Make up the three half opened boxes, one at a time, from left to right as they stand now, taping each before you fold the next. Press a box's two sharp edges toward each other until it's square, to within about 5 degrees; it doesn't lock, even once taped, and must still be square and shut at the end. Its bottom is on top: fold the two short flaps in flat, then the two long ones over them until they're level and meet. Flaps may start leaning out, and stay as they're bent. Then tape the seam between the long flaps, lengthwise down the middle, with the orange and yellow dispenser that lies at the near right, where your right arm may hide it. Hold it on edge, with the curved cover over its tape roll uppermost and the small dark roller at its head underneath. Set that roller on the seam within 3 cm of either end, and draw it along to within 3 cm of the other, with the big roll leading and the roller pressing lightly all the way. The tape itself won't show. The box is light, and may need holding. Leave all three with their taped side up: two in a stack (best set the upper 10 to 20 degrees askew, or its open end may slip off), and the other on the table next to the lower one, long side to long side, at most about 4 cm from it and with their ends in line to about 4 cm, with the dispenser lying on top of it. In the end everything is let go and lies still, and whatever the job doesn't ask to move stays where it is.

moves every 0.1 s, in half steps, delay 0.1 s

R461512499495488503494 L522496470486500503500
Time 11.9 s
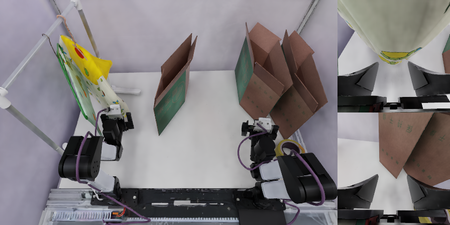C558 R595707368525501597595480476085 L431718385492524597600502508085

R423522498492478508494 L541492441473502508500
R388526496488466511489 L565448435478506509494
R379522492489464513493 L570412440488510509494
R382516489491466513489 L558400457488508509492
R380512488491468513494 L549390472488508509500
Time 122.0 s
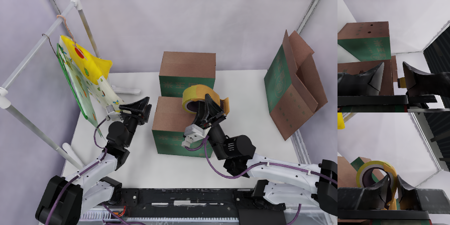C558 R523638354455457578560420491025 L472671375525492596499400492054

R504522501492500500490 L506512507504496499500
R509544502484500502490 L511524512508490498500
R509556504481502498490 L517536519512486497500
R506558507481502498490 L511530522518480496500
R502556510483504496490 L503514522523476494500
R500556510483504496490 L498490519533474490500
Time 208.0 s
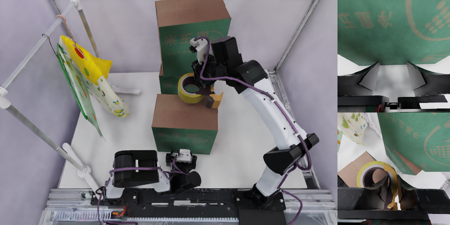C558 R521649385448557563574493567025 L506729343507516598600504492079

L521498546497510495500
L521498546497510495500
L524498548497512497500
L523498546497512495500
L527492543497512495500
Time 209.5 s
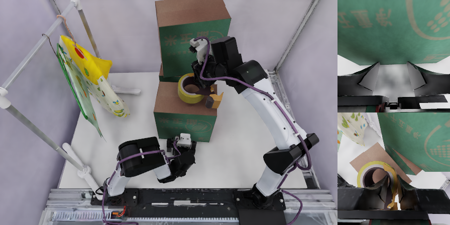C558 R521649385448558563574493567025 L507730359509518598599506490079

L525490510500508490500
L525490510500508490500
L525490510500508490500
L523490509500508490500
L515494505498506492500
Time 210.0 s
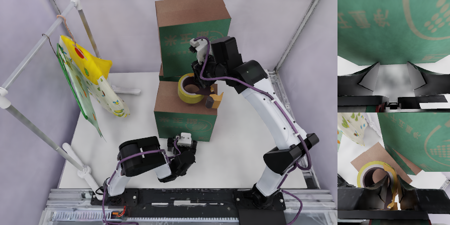C558 R521649385448558563574493567025 L508729359510518598599504489079

L511496502499504496500
L504498501
hold
hold
hold
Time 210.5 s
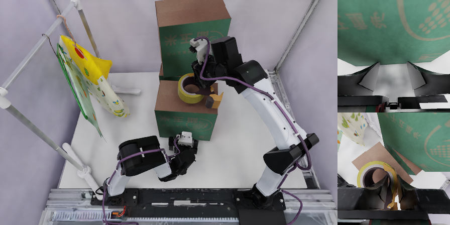C558 R521649385448558563574493567025 L510729360514518597599502486079

hold
R496518507494500493490 L500502482498502500500
R494534516491500488490 L504504464498506500500
R486544528488500484490 L499498451493518504500
R483546533488500482490 L490494441490530509500
R486536528490500486490 L474482444486540511500
R491526521495502487490 L470472454484546512500
R499518506495502489490 L460458469487540507500
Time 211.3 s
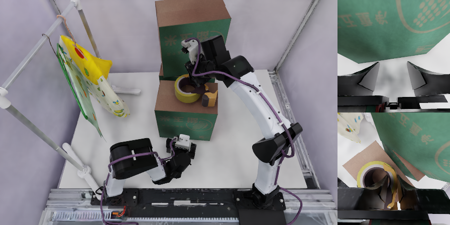C558 R517658392451565559572492569025 L509727354525522594596502474079

R506514499496502491490 L450450481493532504500
R508514492496502491490 L458470489495520503500
R508520490496502491490 L476498487496516509500
R509528487493502489490 L490524486493512514500
R511536487491502488490 L490536484494508518500
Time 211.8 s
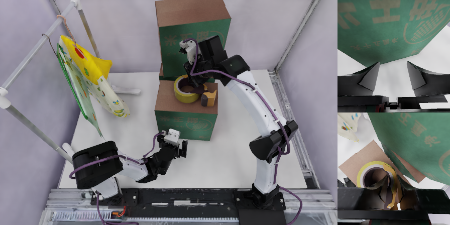C558 R517660393452566558572492568025 L504715352541522589591496459079

R511536487491502488490 L487532487495504515500
R511536487491502488490 L485526489497502513500
R511536487491502488504 L488522493496502511500
R509536487489502488500 L493516496498502507500
R509536487489502486500 L497508497
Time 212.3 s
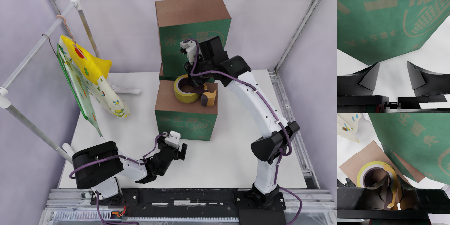C558 R517659393452565559573492568025 L502718351541526588591500458079

R509536487489502486490
R509536487489502488490
R509536487489502488514 L500496502
R509536487489500488512 L500496502
R509534487489500488510 L500496502
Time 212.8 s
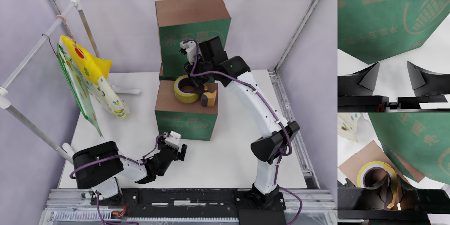C558 R517660393453566559573491568031 L502719350541528587590501457079

R505524488492500492500 L502496501
R508522490490500492500 L502496501
R508522490490500494500
R501516496493500498518 L502496500
R494508501498498500518 L502496500
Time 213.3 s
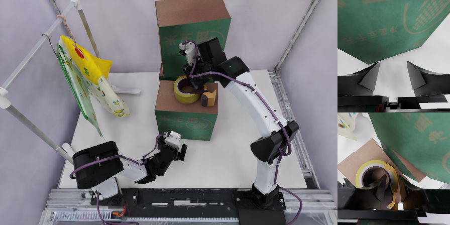C558 R517661393454567559573490568041 L502719350541528587590501457079

R493480504506498509514
R488446509517496519500
R487416507527496526500
R487386505535494535500
R511364477539494542500
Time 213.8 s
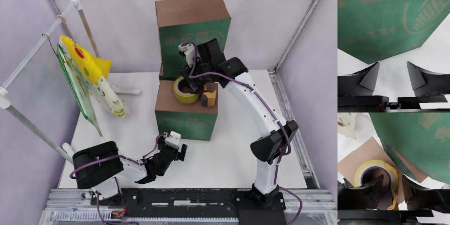C558 R517662392453567558572491569054 L502719350541528587590501457079

R534348453540494548500
R571354434536500547500
R596362428532506546500
R600388435524508540500
R588408446521508536500
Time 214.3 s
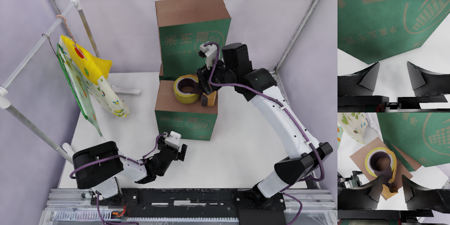C558 R532649379446553565575496566054 L502719350541528587590501457079

R560422465520504530500
R540432476519502526500
R514436490520500522500
R500442498519498518500
R492442502518496516500
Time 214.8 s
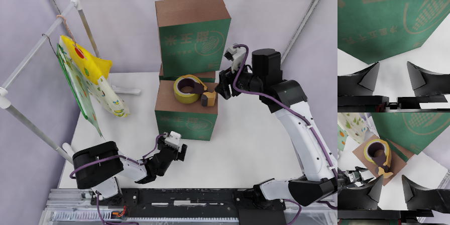C558 R542646374446549568578500562054 L502719350541528587590501457079

R493442504520498516500
R493442504520498516500
R493444504520498516500
R495446505520498514500
R495454505517498510500
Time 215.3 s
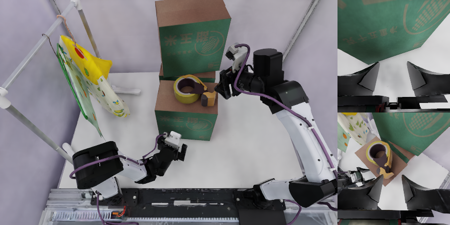C558 R541644373444546569578501563054 L502719350541527587590501457079

R498470507512500507500
R496484507505500503500
R499494506
hold
hold
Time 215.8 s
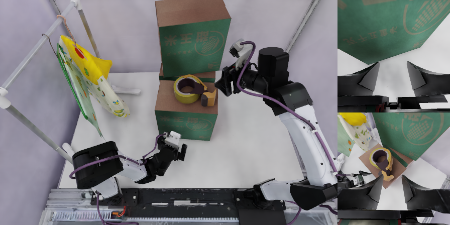C558 R541639374441539571577501563054 L502719350541527587590501457079

hold
hold
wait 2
R500506502
R502506500
R501506498
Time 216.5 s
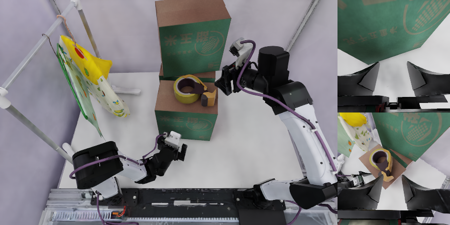C558 R541638374441538571577501563054 L502719350541527587590501457079

R501504498
hold
hold
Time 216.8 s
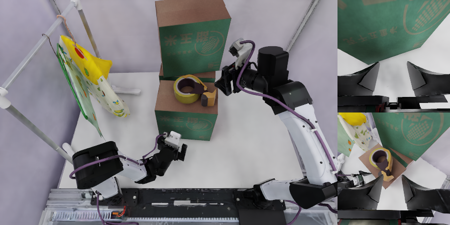C558 R541639374441539571577501563054 L502719350541527587590501457079

done
